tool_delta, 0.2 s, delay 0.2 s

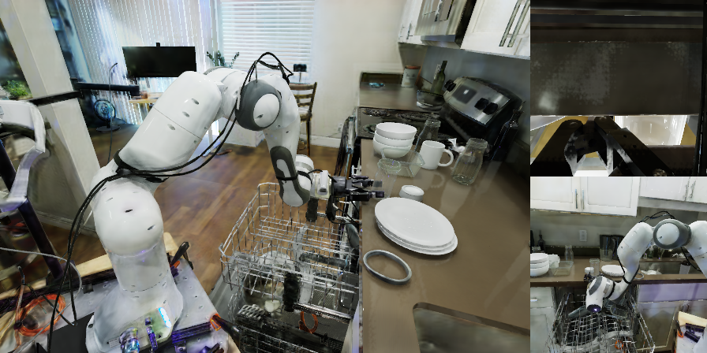R 400 448 741, 94 -13 -31, 31 0 95, 63. Camera 484, 1 48 88, 100 -2 0

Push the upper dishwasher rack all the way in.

R500500496500500500521
